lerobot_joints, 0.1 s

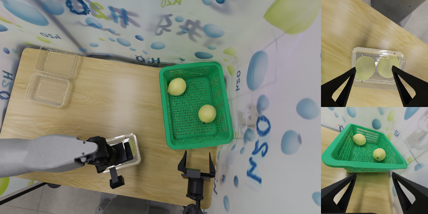R joints 44 -13 0 132 6 -20 -4, 364 -252 107, 93 -2 -36, 10 -95 29, 89. L joints 54 49 -86 -125 -16 15 80, 300 54 105, -23 -13 -96, -50 87 0, 90. Camera 428 -91 842, 14 2 -99, 15 -99 0
{"right_j1.pos": 44.4, "right_j2.pos": -13.5, "right_j3.pos": 0.4, "right_j4.pos": 131.8, "right_j5.pos": 6.1, "right_j6.pos": -19.8, "right_j7.pos": -4.4, "right_grip.pos": 99, "left_j1.pos": 53.7, "left_j2.pos": 48.6, "left_j3.pos": -86.5, "left_j4.pos": -125.1, "left_j5.pos": -16.4, "left_j6.pos": 15.2, "left_j7.pos": 79.9, "left_grip.pos": 100}

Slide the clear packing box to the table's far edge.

{"right_j1.pos": 44.4, "right_j2.pos": -13.5, "right_j3.pos": 0.4, "right_j4.pos": 131.8, "right_j5.pos": 6.1, "right_j6.pos": -19.8, "right_j7.pos": -4.4, "right_grip.pos": 99, "left_j1.pos": 53.9, "left_j2.pos": 47.6, "left_j3.pos": -88.7, "left_j4.pos": -128.4, "left_j5.pos": -21.5, "left_j6.pos": 19.0, "left_j7.pos": 80.8, "left_grip.pos": 100}
